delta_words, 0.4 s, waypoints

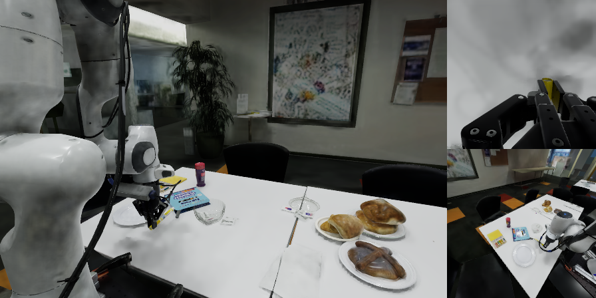R -259 475 721, 0 100 -3, -92 1 39, 14. Camera 529, -1 28 96, 100 3 0

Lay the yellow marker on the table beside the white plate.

R left 54 down 22 away 4 cw 10 close 14
